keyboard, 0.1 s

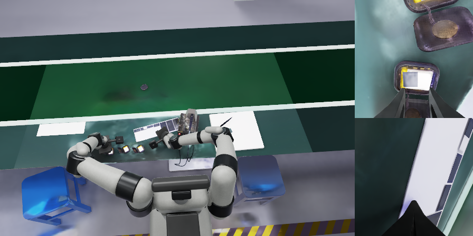R -121 1258 601, -43 73 53, -46 -69 56, 0. L -421 1233 481, 1 100 0, 27 0 -96, 24. Camera 1268, -1 87 49, 100 1 0

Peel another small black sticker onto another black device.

L> a2 r7 w3 i1
